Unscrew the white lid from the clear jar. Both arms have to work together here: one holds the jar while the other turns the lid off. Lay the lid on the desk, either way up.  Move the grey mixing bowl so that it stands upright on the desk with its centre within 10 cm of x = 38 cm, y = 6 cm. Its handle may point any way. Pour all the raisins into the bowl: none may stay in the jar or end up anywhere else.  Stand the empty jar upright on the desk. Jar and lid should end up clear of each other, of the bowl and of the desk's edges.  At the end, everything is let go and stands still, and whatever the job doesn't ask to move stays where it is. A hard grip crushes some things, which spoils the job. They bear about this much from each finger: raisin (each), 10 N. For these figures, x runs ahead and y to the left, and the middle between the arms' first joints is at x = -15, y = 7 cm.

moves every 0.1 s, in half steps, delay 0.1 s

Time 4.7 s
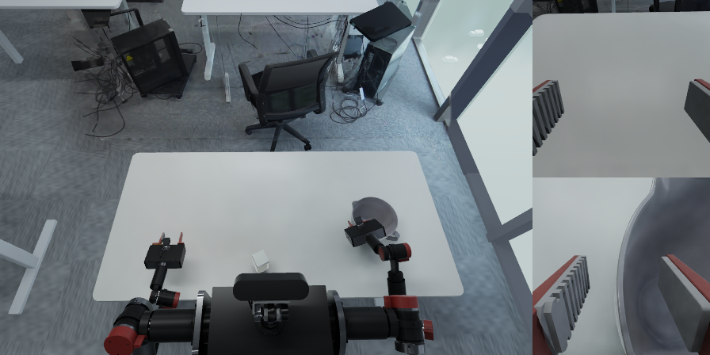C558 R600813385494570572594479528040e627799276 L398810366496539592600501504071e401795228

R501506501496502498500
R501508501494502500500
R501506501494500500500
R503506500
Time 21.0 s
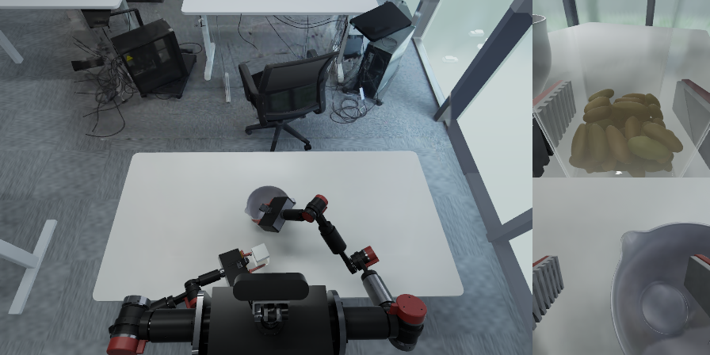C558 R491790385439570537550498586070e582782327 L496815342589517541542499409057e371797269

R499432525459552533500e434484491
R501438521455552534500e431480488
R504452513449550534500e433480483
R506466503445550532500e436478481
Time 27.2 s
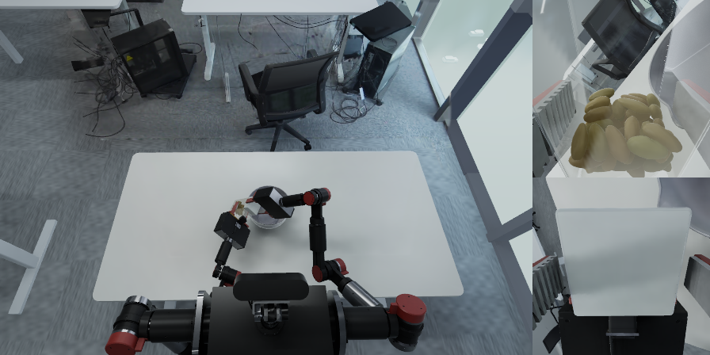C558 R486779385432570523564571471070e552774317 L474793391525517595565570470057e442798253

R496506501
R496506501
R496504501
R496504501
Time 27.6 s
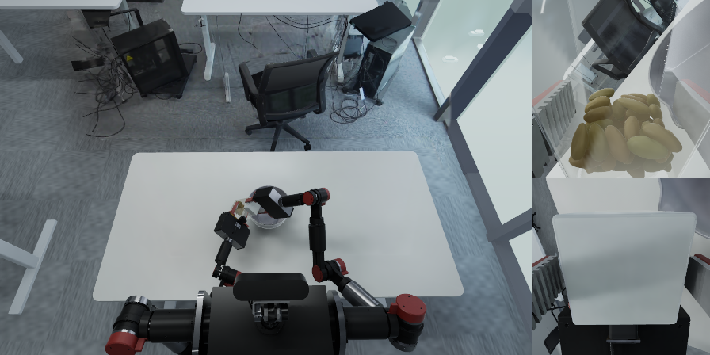C558 R485780386432570524563572471070e552774317 L474793391525517595565570470057e442798253

R496504501e511504509
R496504501e512504508
R497504503
hold
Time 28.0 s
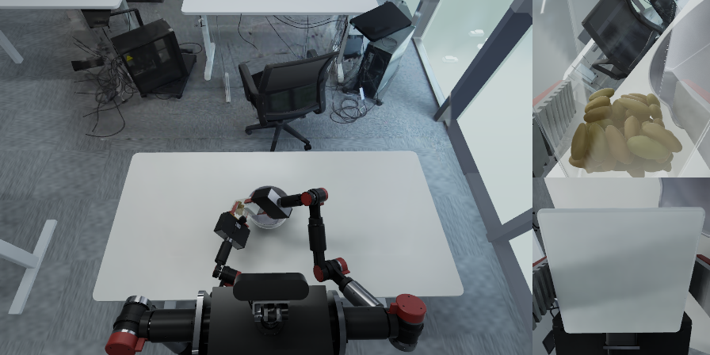C558 R484781386433570523564571471070e553774318 L474793391525517595565570470057e442798253

hold
hold
hold
R500500500500500500460
R500502500500500500460
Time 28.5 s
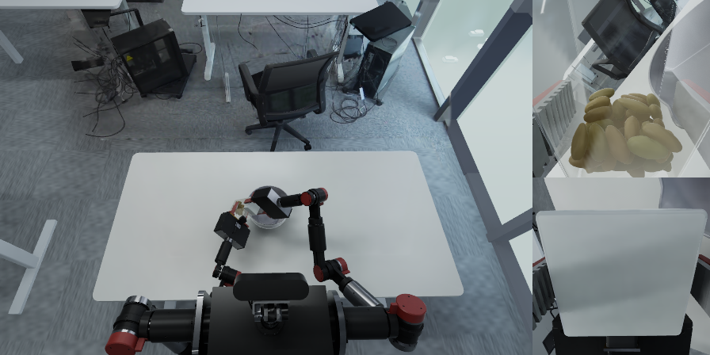C558 R484781386433570523564571471065e553774318 L474793391525517595565570470057e442798253

R500500500500500500460
R500500500500500500460
R500502500500500500460
R500500500500500500460
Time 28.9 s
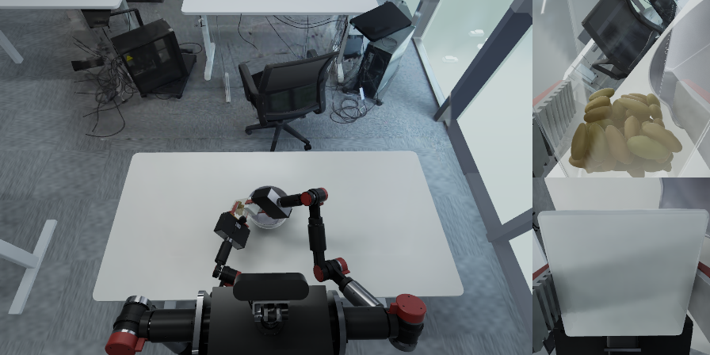C558 R484781386432570523564571471057e553774318 L474793391525517595564570470057e442798253

R500498500531468490490
R500498500562434478490
R503500500567428476490
R503500500569430477490
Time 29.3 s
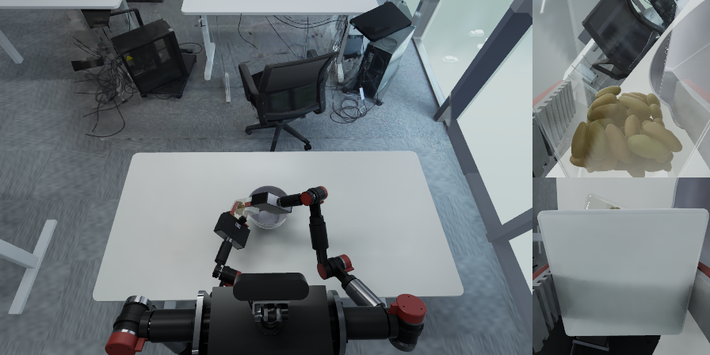C558 R484781386433570523574566515057e558775321 L474793391525517595565570470057e442798253

R503498500569430477490
R503498500567430476490
R504500502567428476490
R503500500566428477490
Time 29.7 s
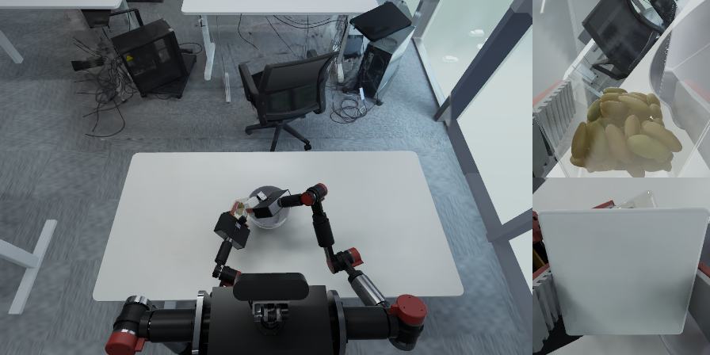C558 R485781386433570523555526579057e566776326 L474792391525517595565570471057e442798252

R503498500567430478490e524496514
R503498500567430478490e519496512
R500498500566430477490
R500498500567430476490
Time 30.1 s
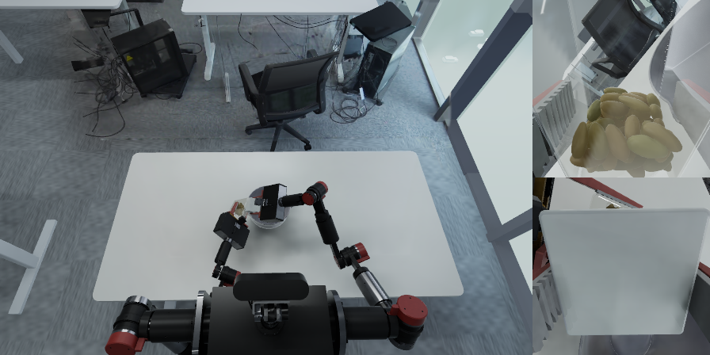C558 R486781386433570523503471596057e573775331 L474793391524518595565570470057e442798252

R507492496547450483490
R513486493527470491490
R516482493521478494490e500502497
R516482493519480494490e493502496
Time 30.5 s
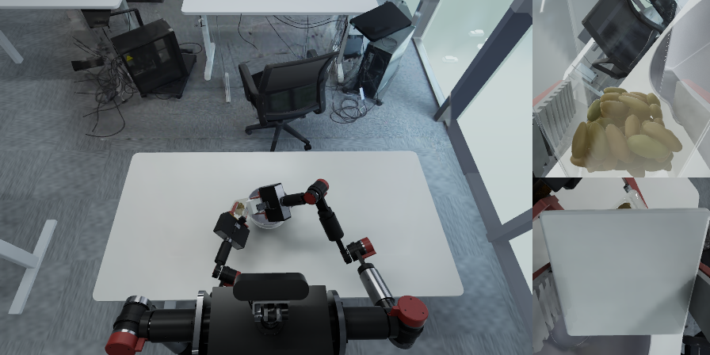C558 R488779386433570524467443576057e578773334 L474793391525517595565570470057e442798252

R514484492514484495490
R517482495513488496490
R517482495507492499490
R517482495
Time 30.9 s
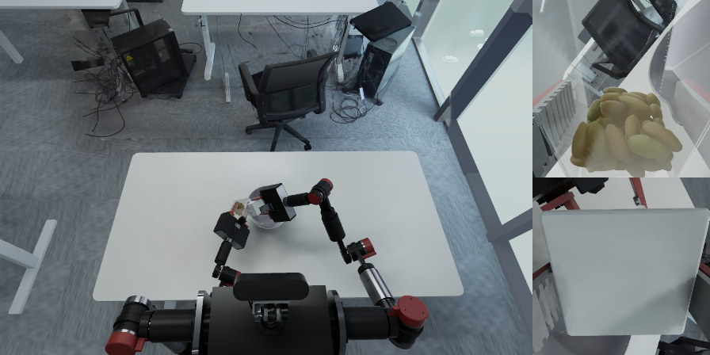C558 R490775383433570523457437565057e578773334 L474793391525518595565570470057e442798252

R510490496e487502495
Re485504492
hold
hold
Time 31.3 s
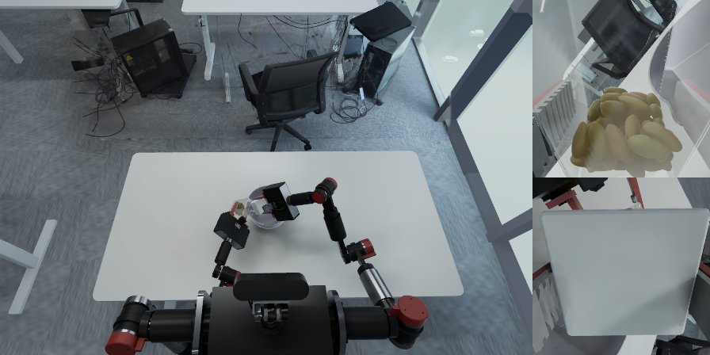C558 R493773384432570523457437564057e578773334 L474793391525518595565570470057e442798252

hold
R527536497500500489490e516510496
R596626479500496465490e561540484
R677720444495488436490e613568460
R740766394489480418490e645576436
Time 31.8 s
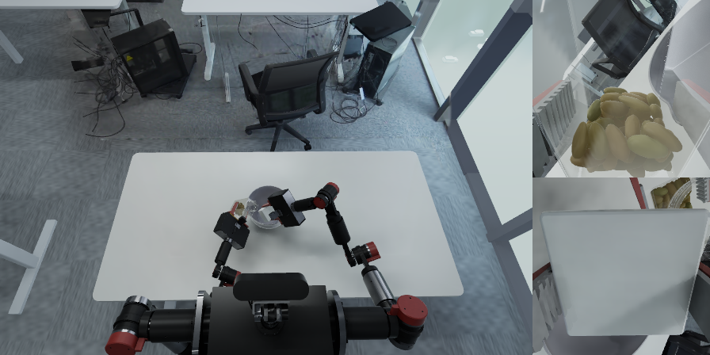C558 R507792379446582521443446563057e586778331 L474793391525518595565570470057e442798252

R650654426490488452490e589544455
R652632405485486454490e585532448
R699654356478476441490e610534427
R657610378478482455490e583522439
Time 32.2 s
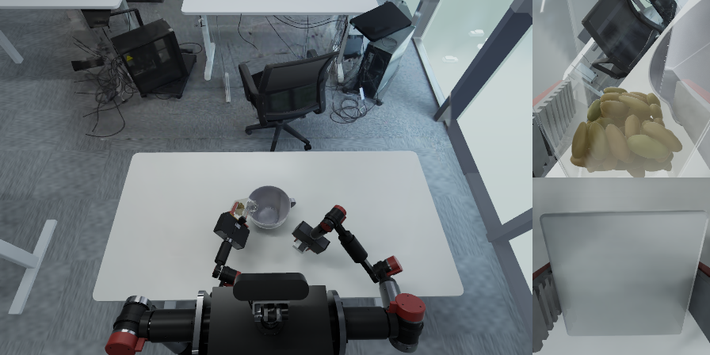C558 R547832356487599507418485556057e608788320 L474793391525518595565570470057e442798252

R558536454491492484490e531506477
R510506493
hold
hold
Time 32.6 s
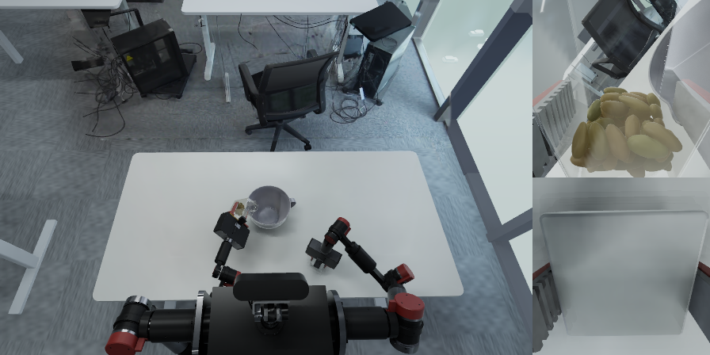C558 R561841346500600499414501552057e617791313 L474793391525518595565570470057e442798252

hold
R500502500
R500506500
R500506500
R500506500
R500508500
R500508500
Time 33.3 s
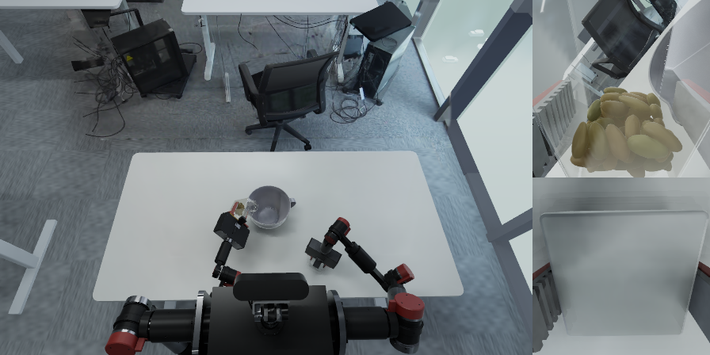C558 R561842346500600500414500551057e617791313 L474793391525518595565570470057e442798252

R501506499
hold
hold
hold
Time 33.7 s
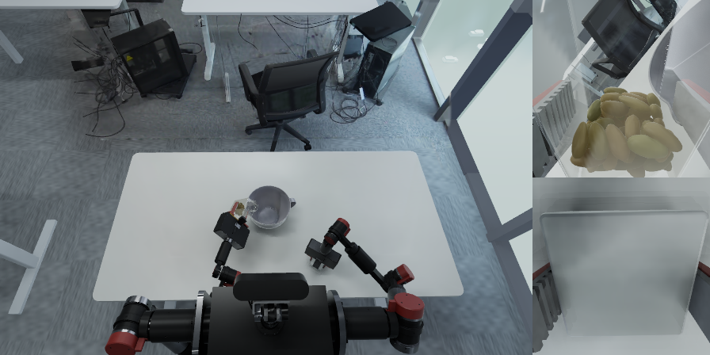C558 R561843346500600500414500551057e617791313 L474793391525518595565570470057e442798252

hold
R500498500500500500515
R500496500500500500515
R500486500500500500511
R500476500
